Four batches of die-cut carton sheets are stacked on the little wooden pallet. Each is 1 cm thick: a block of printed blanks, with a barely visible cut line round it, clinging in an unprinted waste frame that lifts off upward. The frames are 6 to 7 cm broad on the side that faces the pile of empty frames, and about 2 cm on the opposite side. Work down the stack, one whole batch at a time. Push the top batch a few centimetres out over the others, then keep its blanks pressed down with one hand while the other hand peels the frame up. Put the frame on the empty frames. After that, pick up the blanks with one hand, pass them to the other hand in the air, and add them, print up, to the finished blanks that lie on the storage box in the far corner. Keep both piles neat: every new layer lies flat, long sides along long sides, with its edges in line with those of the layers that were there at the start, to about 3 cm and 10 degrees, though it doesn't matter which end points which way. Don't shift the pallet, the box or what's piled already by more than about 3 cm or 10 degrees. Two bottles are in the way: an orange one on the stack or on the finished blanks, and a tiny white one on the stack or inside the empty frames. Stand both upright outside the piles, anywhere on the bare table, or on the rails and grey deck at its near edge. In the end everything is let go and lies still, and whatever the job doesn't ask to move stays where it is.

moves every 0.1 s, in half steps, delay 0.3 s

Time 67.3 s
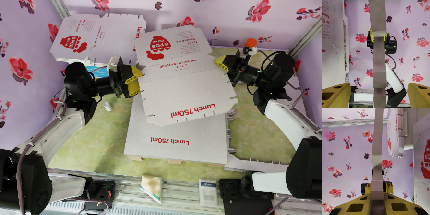C564 R539628359410501545500600497008 L482626341598502520502400501058

L511510505498498500481
R500504500 L511504505502500500492
R500504500 L510504503502500500492
R500504500 L508502503502500500492
R500502500500500500540 L508500503
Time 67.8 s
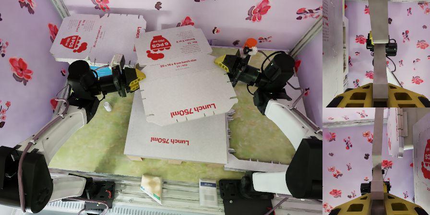C564 R540628359411501545500600496008 L484627342598503521502400503008

R498500500502498500540 L506500503
R498502500502498498540 L504496502
R496506500502496498513 L498478496512498497492
R496508500502496498507 L498476496512500497492
R496508500 L496474496514500497492
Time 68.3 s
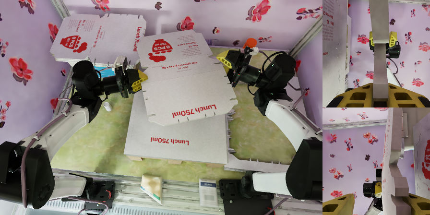C564 R540627359411501546499600496050 L485630343598505521503400508009

R496508500 L496474496514500497492
R496506500 L496474496514500497492
R525510509500506498500 L493466495514500495492
R556512518498516498500 L491460493513500491492
R581522522496526500500 L477446496513498487492
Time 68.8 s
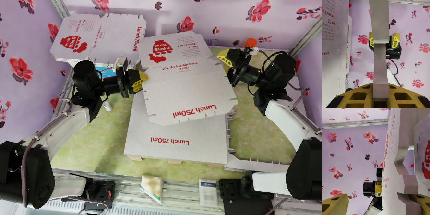C564 R540627359411501545499600497059 L486631343597505522504400509008

R599532522494532501500 L464432500514496482492
R591552504494532501495 L449432511515482486492
R581572487490530501495 L440436518517472490492
R564570481490524501500 L447446512515472494492
R562566475492524501500 L446450518514466495492
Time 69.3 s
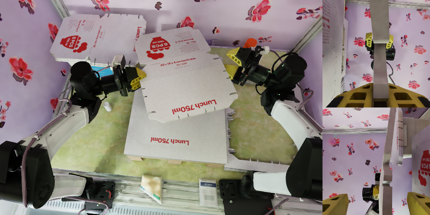C564 R550627361415500553500600501059 L483627345597501525499400508008

R563566471496526500500 L438452527514460495492
R559566470494524501500 L440458526512462497492
R561568471494524501491 L433460533510456497492
R561568469496524500491 L429460536510454497492
R557566470496522500495 L435460531510458499492
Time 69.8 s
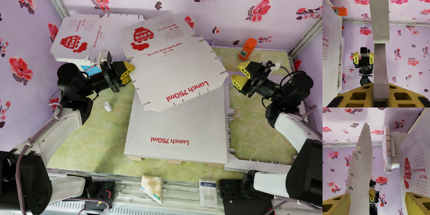C564 R562638356423501564500600498055 L474623350591498542496400504008

R557572468494522503500 L429458534512456501492
R557576468494524503500 L425454536514452501492
R547572473492520503500 L436450527516460500492
R538574480490516505495 L429442530520454502492
R531570485492512503495 L421432532523450504492
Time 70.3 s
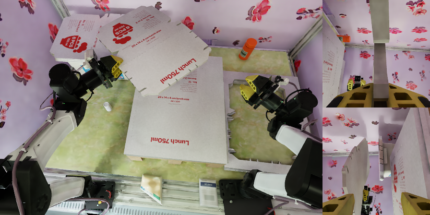C564 R572647351431501573501600500047 L463624357578500563495400506008

R525576487490510505500 L411424538524444503492
R519578488488508505500 L402414541527440505492
R511560491490508505500 L423406528531456505492
R509558491492508505500 L423394530535456504492
R509562491492508505500 L423380534537454506492
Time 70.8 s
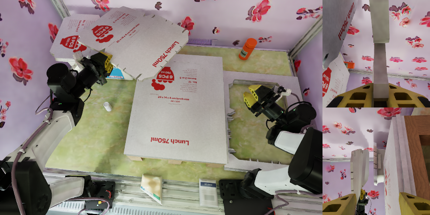C564 R578656348436501577502600500042 L451628366557506582495401510008

R509558491489508507500 L444374526539466506492
R509544491489508507500 L439372533541462506492
R509528491490508505500 L434378539541456506492
R509530491489508507500 L439408551539462506492
R509534491485508508500 L446436558539468506492
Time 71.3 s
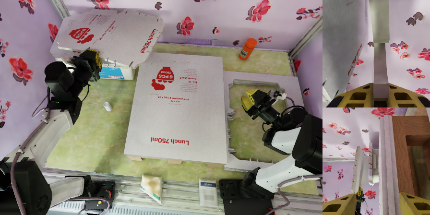C564 R578663348436501577502600501042 L438629371533510594496401512008

R509534491485508510500 L464434544539480506492
R509532493485506510500 L481440530537490506492
R508524497487506507500 L490432519537496504492
R506512499492504505500 L492436515534498502492
R502508502494502503500 L493452513528498503492
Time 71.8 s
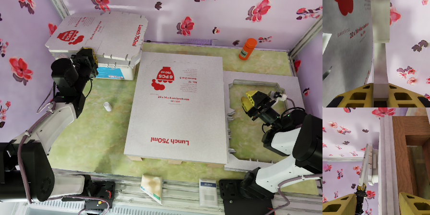C564 R579664347437501577502600500042 L429636379514515598499401515008

R502504502 L495462509524500501492
R502502502 L494472505520500502492
L494480505516500502492
R502496502 L494482505514500503492
R502494502 L496486502510500503492
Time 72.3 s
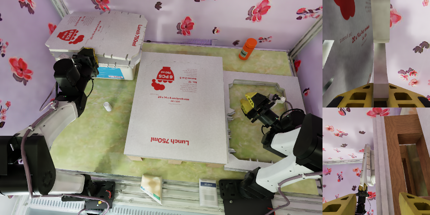C564 R579667346437503578500600496042 L429638381513513598499401514008

R502494502 L498490500508500503492
R502494502 L500496498504500504492
R500492502 L500500496500500502492
R500494500 L501506494498502502492
R500494500 L501506492
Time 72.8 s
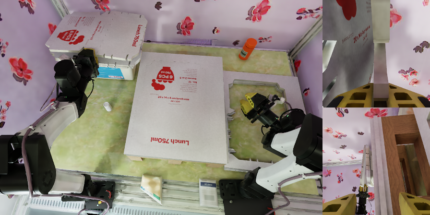C564 R579668346437504578499600494042 L429639381513513598500401513008

R500494500 L501506494498500502522
R500496500 L501504494498500502522
R500496500 L499504494498500502518
L497506494
L497506494
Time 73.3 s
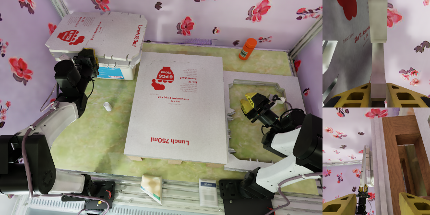C564 R579667346438504578500600495042 L429639381513513598500401513021

L499506494
L499506494
L499506494
L499502494
L500500496
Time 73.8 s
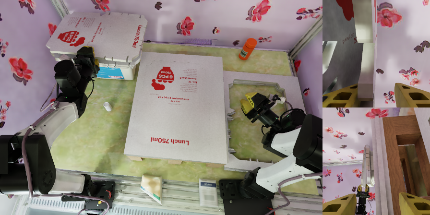C564 R579667346438504578500600495042 L429639381513513598501401513030

hold
hold
L502504500
L502506500
L500506500
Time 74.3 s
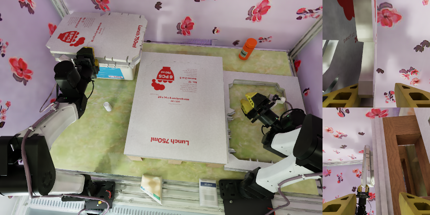C564 R579667346438504578500600495042 L429639380513513598501401513030

L500506500
L500506500
L500506500
L500506500
L500504504480500502508
L501504506464500504508
L501498512452500505512
L499488514448500505508
L499498510444500506512
L501514506438500507508
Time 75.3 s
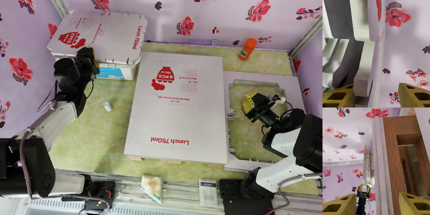C564 R579667346438504578500600495042 L429641380513523596502403523040

L498544500430500507507
L497572494422498506500
L496588478418498507500
L494586464420498508500
L493578436430498507500
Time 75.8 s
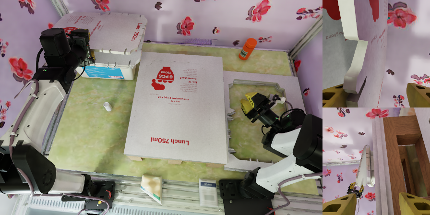C564 R579667346438503578500600495042 L429629383512546588505411545056

L491572410440500506500
L491562394452500505500
L490542386464500502500
L492542390468498501500
L506560405467510510500
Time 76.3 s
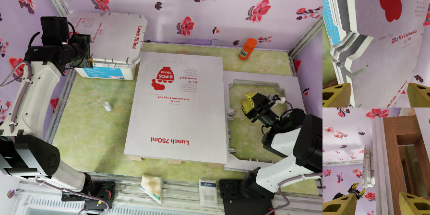C564 R579667346438503578500600495042 L428635377510571570508430571057

L520578423463522516500
L534594438460532524500
L546592445463540530500
L551586448465544532500
L549582449469544533500
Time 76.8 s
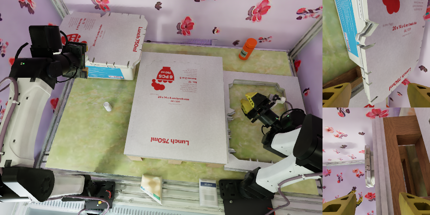C564 R579667346438503578500600495042 L429631363510572569516430570057

L545578449470544535500
L545578449472546537500
L543576451472546537500
L541580449472546537500
L539578452472546537500
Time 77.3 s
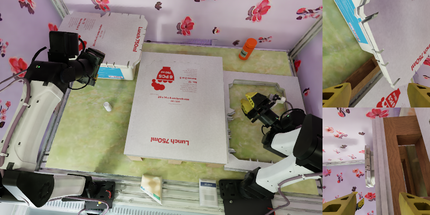C564 R579667346438503578500600496042 L440636359515576563547438563057

L539580450472546539500
L539580450472546539500
L539584450472546541500
L537586450472546541500
L535588450472546541500
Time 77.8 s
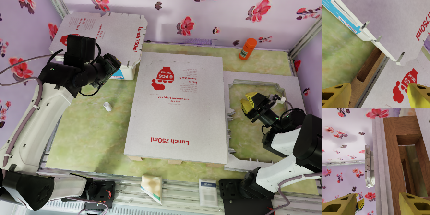C564 R579667346438503578500600496042 L451638356518578560575449543057

L535590452472546543500
L535592452472546543500
L533596454473546545500
L530602457471546545500
L526610459471542545500
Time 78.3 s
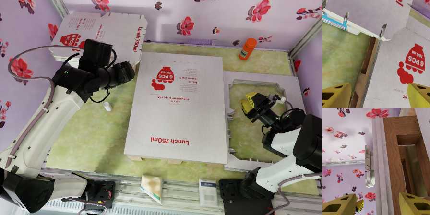C564 R579667346438503578500600496042 L463639352521579558592464516057

L522614461470538541500
L510606465470526535500
L503604472471514527500
L497602476472506523500
L498604478472502519500
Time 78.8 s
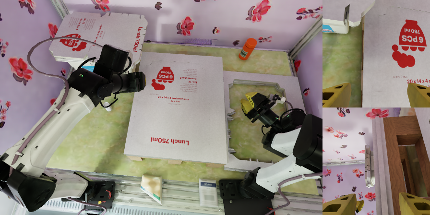C564 R579667346438503578500600496042 L472643348522581554598481489057

L500596482474500517500
L503590486477498514500
L503588488477498512500
L501588486477498512500
L501584488477496512500
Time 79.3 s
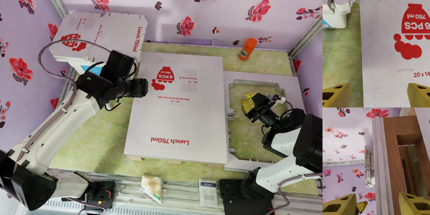C564 R579667346438503578500600496042 L473649346520584551598486485057

L499580486477496512500
L497576486475496513500
L494576485475496513500
L492574485475496513500
L492574485475496513500
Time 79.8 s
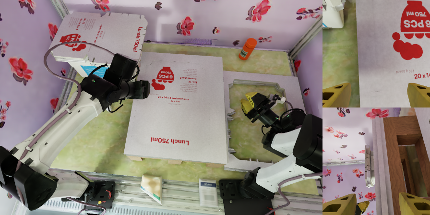C564 R579667346438503578500600496042 L474651346520583552598486484057

L492574483475496513500
L492568483477496512500
L492548483481496508500
L492524485486496505500
L493510487492498503500
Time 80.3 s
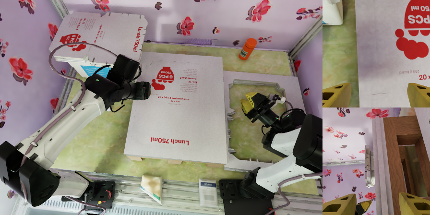C564 R579667346438503578500600496042 L475656347518586548598488484057

L495504490
L497502494
hold
hold
hold
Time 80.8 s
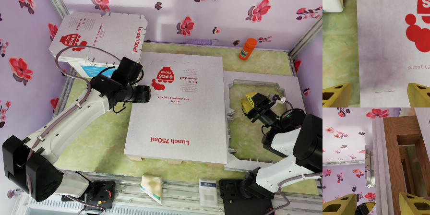C564 R579667346438503578500600496042 L474661345515589543599490487057

hold
L500510500
L498520500
L498530498
L502528504
L519508512510502495500
L534498515510502495500
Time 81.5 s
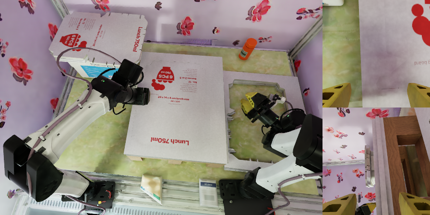C564 R579667346438503578500600496042 L472664343513591540599491487057

L548494513507502489500
L559492510506502483500
L567486509503502476500
L581480509503502468500
L601478505502504464500
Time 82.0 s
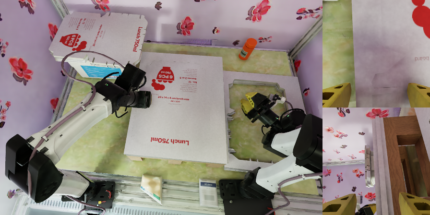C564 R579667346438503578500600496042 L474666342513590541599492487057

L619476503502508462500
L637474502502512462500
L651474498502516462500
L652474496502516464500
L646474497502516466500
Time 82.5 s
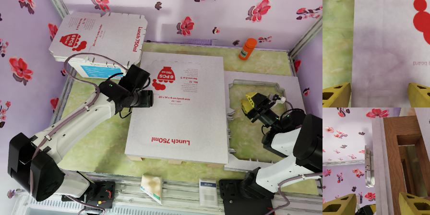C564 R579667346438503578500600496042 L477666342511590543599491494058

L621474499503514468500
L597474502503514470500
L557476504503514476500
L533478507504514481500
L519480508503514486500
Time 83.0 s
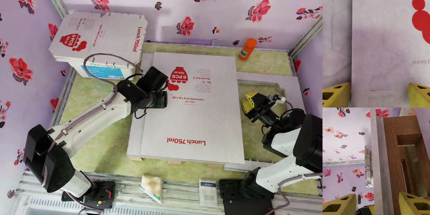C564 R579667346438503578500600496042 L490666341515589542599487492058

L519480508503514486500
L509480509503514488500
L503482508505512489500
L497482508505512493500
L491482507506510495500
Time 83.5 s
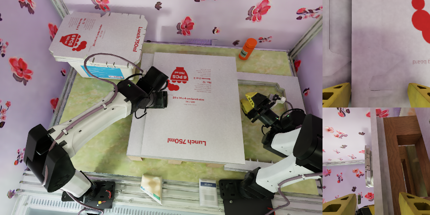C564 R579667346438503578500600496042 L490666341515590541599487491058

L487484507506508497500
L481484508506508497500
L477484508506506499500
L473486509506506499500
L479486508506504499500
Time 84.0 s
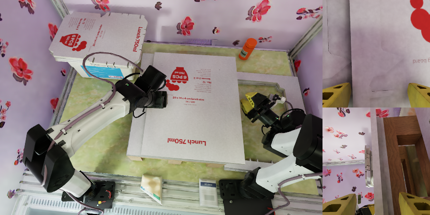C564 R579667346438503578500600496042 L490666341518590540598486488058

L483486506506504499500
L489486507504504500500
L489486507504504500500
L489486507504504500500
L489486507
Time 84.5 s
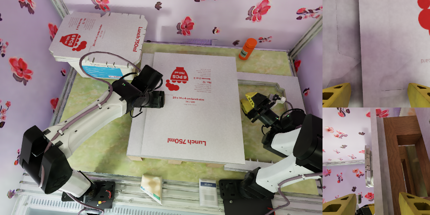C564 R579667346438503578500600496042 L487666342517590541598487487058

L490486505
L496486502
L502488498
L504492498
L504496498
L504500498
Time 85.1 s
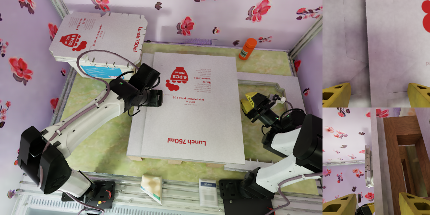C564 R579667346438503578500600496042 L485665343517589542598488486058

hold
hold
R494500499 L504470500507500493500
R488500497500498500500 L506440499515500488500
R483500494500496500500 L508414501522500484500
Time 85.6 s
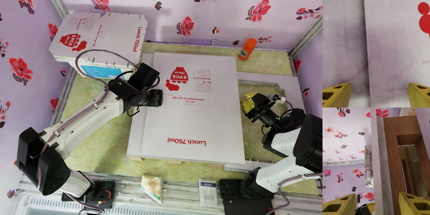C564 R579667346438503578500600496042 L486664343518589542598487485058

R477500492500494500500 L538422498521512488500
R471500489500492502500 L568444499518522496500
R471502489500492502500 L571468503512524501500
R472504487498492502500 L585482503511528505495
R472508485496492502500 L587502505507530509495
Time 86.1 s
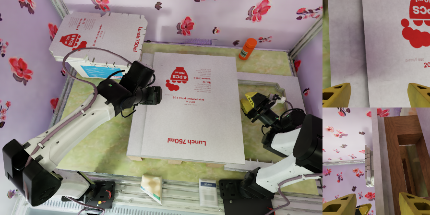C564 R579666346437503578500600496042 L486654342524584549597483482058

R470510485494492503500 L593512504505530512500
R468508483496492502500 L599512500505534514495
R470508483496490502500 L599510500505534514495
R472510483494490503500 L595508500505532514500
R472510485496492502500 L596512496505534514500
